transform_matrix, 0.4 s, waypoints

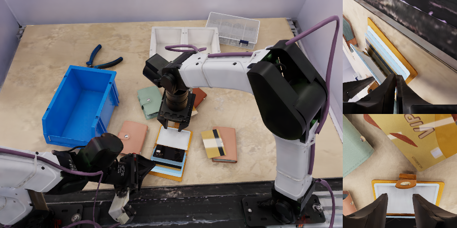R 257 -37 31, 17 -1 -98, -27 -96 -4, 34. L 129 34 25, 4 -74 -67, -2 67 -75, 0. Camera -119 -15 702, 53 -2 -85, -4 -100 0
right matrix: 0.947 -0.269 0.174 0.257 -0.271 -0.962 -0.013 -0.037 0.171 -0.035 -0.985 0.031; gripper: 0.034
left matrix: -0.999 -0.019 0.040 0.129 -0.043 0.666 -0.745 0.034 -0.013 -0.746 -0.666 0.025; gripper: 0.000

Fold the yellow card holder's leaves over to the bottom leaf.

right matrix: 0.949 -0.202 0.243 0.259 -0.197 -0.979 -0.046 -0.053 0.247 -0.004 -0.969 0.070; gripper: 0.040
left matrix: -0.999 -0.033 0.020 0.125 -0.037 0.676 -0.736 0.033 0.011 -0.736 -0.677 0.024
